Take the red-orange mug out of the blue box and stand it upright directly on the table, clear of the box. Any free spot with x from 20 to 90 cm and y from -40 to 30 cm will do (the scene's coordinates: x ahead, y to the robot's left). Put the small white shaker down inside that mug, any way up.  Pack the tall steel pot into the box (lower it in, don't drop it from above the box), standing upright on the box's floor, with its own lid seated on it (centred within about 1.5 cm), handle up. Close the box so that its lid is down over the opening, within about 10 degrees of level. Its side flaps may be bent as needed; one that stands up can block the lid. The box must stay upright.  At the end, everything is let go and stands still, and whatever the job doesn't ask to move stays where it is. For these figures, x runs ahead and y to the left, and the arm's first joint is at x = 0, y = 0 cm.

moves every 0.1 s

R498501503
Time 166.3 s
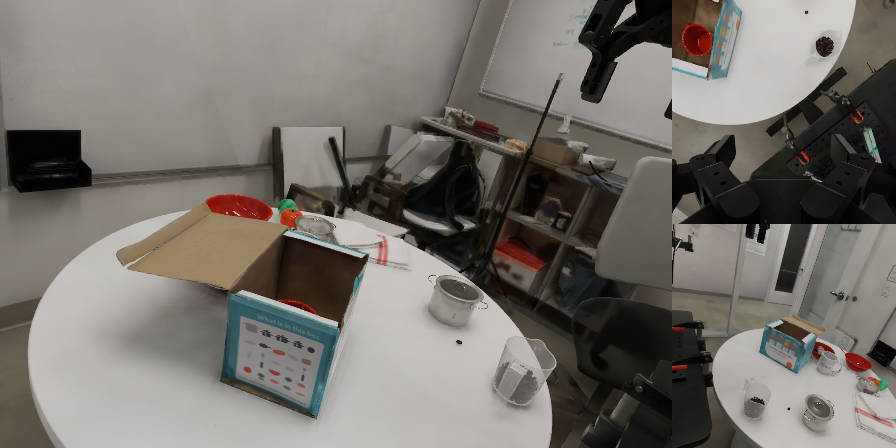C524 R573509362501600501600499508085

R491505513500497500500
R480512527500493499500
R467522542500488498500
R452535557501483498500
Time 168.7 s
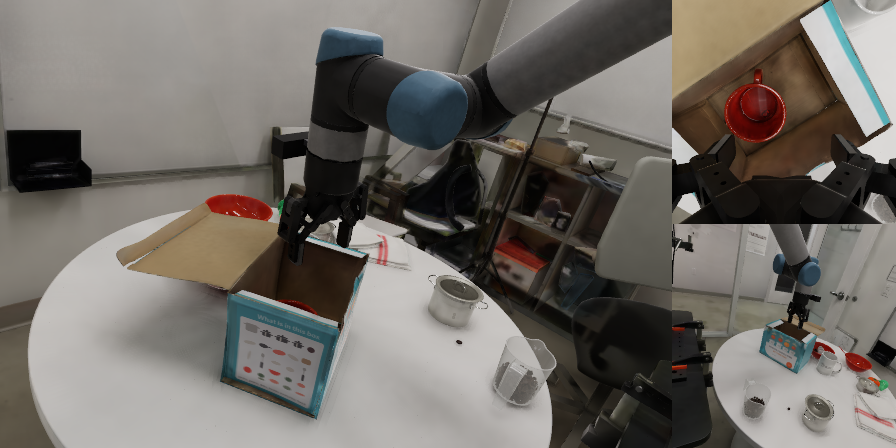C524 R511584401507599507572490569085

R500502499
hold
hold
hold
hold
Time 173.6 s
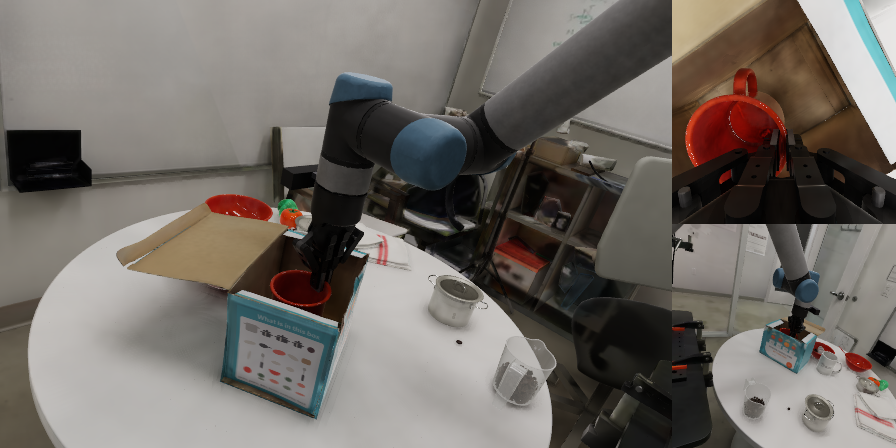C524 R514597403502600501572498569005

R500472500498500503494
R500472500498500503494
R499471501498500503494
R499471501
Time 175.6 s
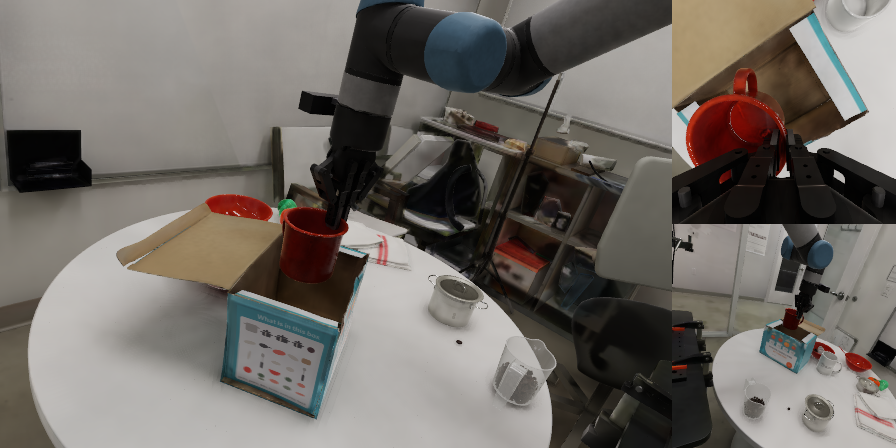C524 R514570402498600497572503569005

R499493501
R498493501
R498494501
R499496501
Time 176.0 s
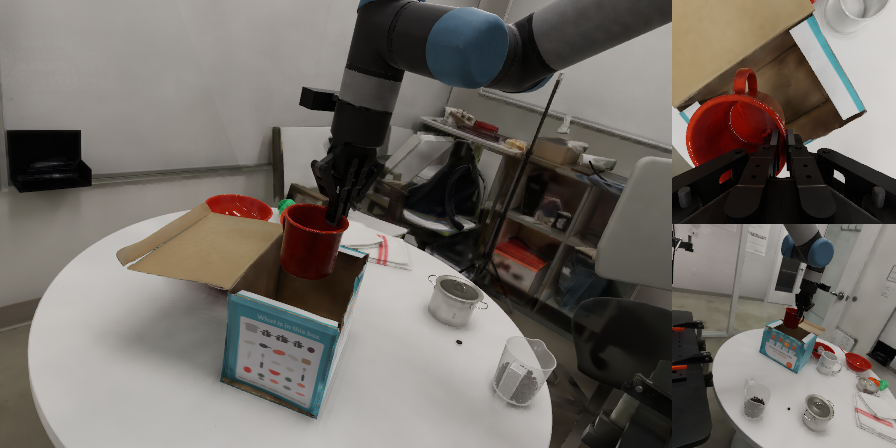C524 R514568403498600498572503569005

R499498501
hold
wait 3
R508500513499502500494
R531496547499508500494
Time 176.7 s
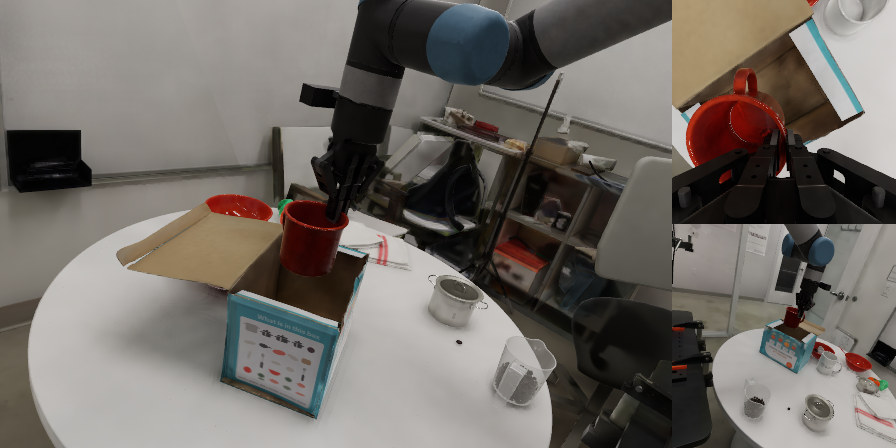C524 R514567403498600498572503569005

R563491588499516500494
R559493581500515500494
R585490603500520500494
R567493577500516500494
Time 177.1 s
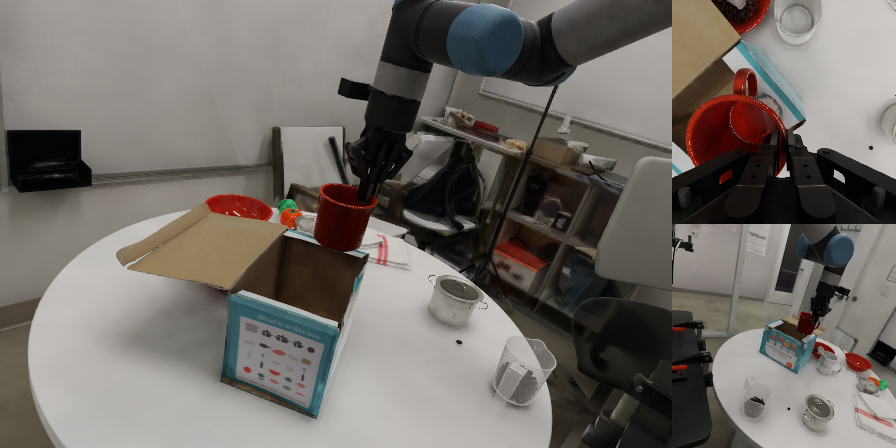C524 R525565421497600498579503561005

R582492584500518500494
R576494572499516500494
R559496554499512500494
R540499535499508500494
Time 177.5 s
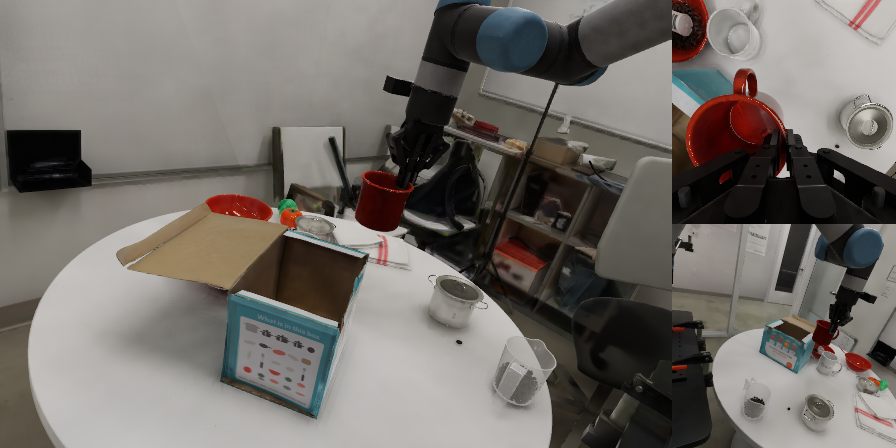C524 R544562441497600499587503549005

R523501519499505500494
R512502509
R506503504
R503503502
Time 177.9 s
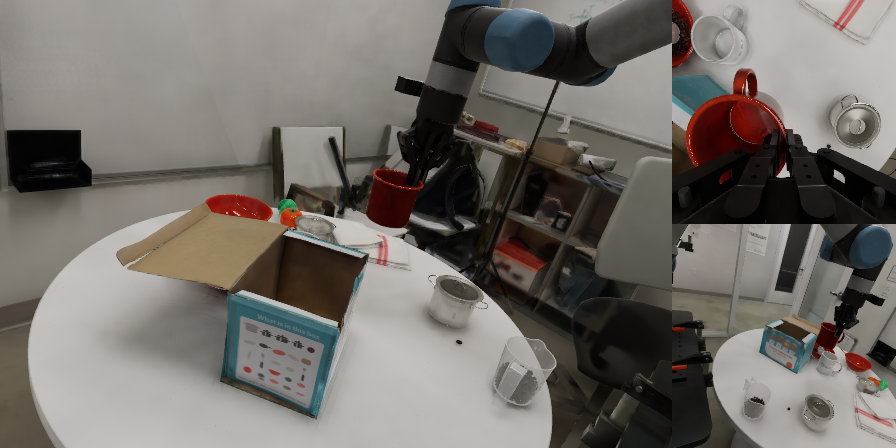C524 R548562445497600499589503546005

R502503500
R501502500
hold
hold
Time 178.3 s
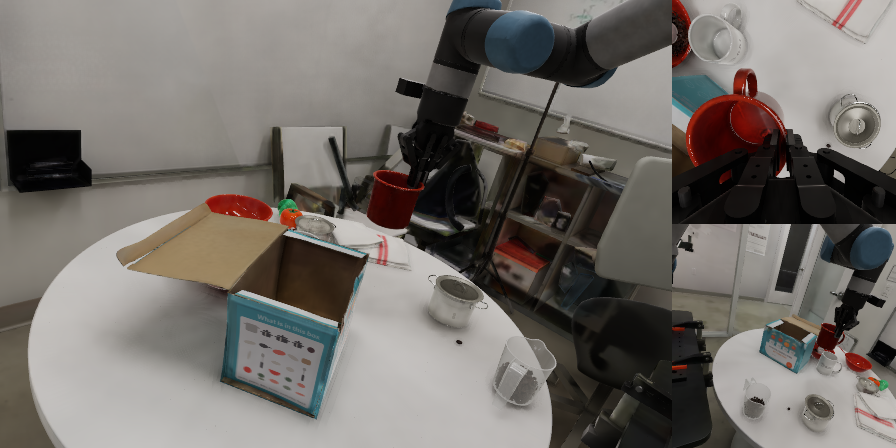C524 R549563445497600498589504546005

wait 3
R501512504500501500494
R507544515500506500494
R515584527500513500494
R523620533500519500494
R521604527500516500494
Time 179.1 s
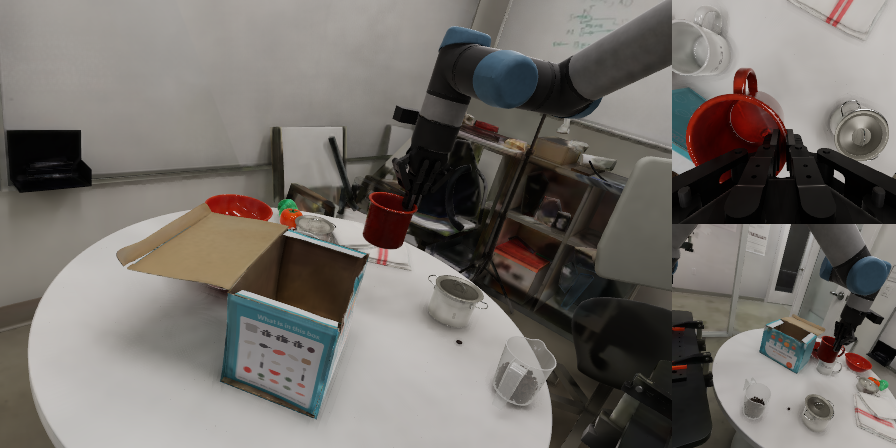C524 R552579450497600498593504538005

R524609523500517500494
R521591515500514500494
R516566509500510500494
R511543505500507500494
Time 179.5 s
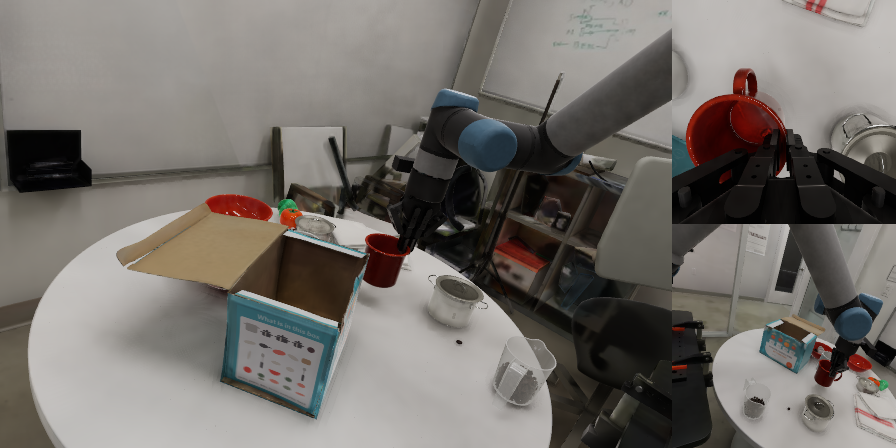C524 R556601455497600499596504526005

R507524502500504500494
R504512501
R502506500
R501503500
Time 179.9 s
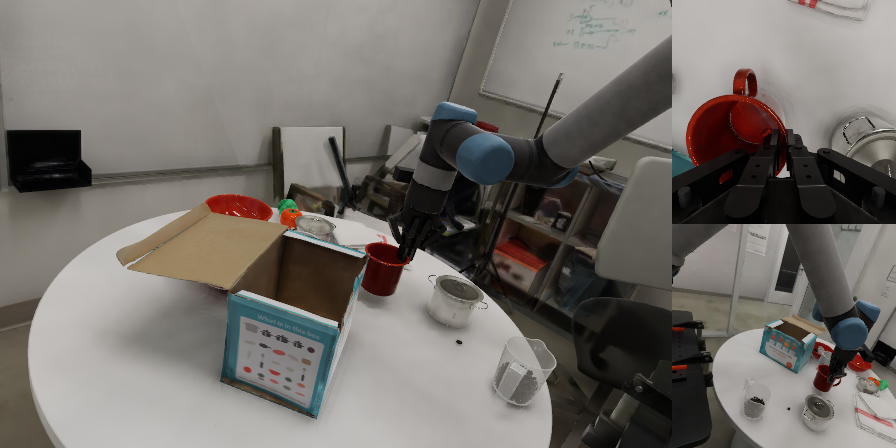C524 R557605455497600499597504524005

R501502499
hold
hold
hold
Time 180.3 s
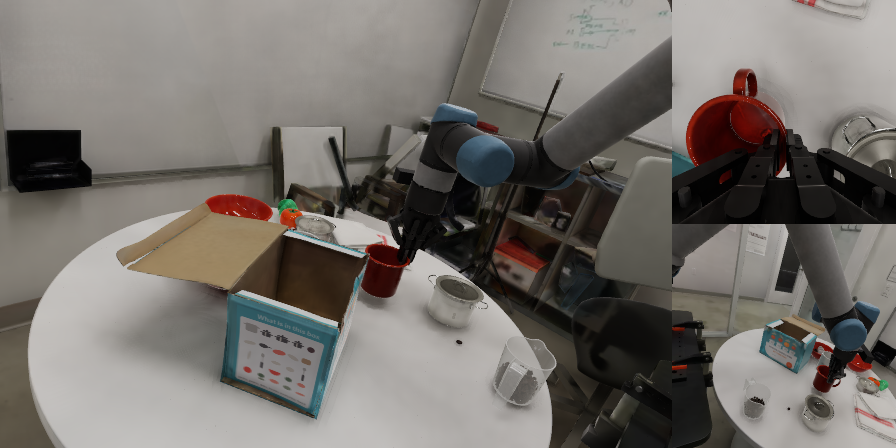C524 R558606455497600499597504524005

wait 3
R499503501
R499508501
R499512501
R498515501
R498516501
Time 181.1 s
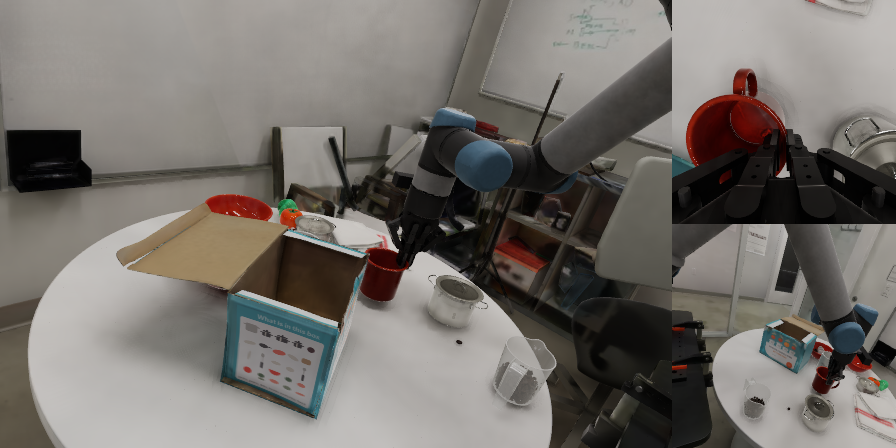C524 R558608455497600498597504524005

R498516501
R498512501
R498509501
R498505501
